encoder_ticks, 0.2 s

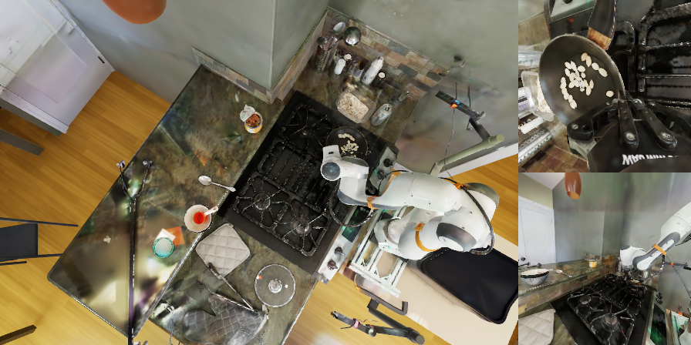R joints -1 -10 -5 -147 -37 131 27, 413 -125 119, -6 -44 -89, 11 89 -45, 4. Camera 520 386 1540, 12 -19 -97, -85 -53 0
2042,1936,1991,372,1626,3539,2359,4

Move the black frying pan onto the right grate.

2015,1932,1973,321,1570,3613,2380,0
